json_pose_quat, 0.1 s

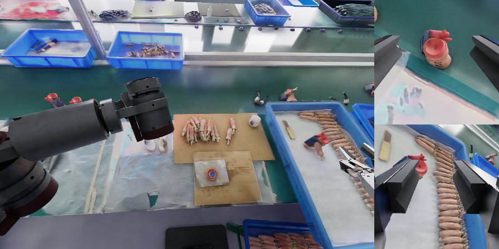R 353 -403 167, 77 -40 -49, -5 -81 58, 35. L 618 290 89, 56 32 -76, 50 -87 0, 69. Camera 205 115 563, 53 -6 -85, -5 -100 4
{"right": {"position": [0.353, -0.403, 0.167], "rotation": [0.289, 0.856, 0.109, 0.415], "gripper": 0.035}, "left": {"position": [0.618, 0.290, 0.089], "rotation": [0.089, -0.906, -0.243, -0.335], "gripper": 0.069}}

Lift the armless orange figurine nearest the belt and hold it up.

{"right": {"gripper": 0.036}, "left": {"position": [0.620, 0.291, 0.075], "rotation": [0.090, -0.907, -0.243, -0.332], "gripper": 0.060}}
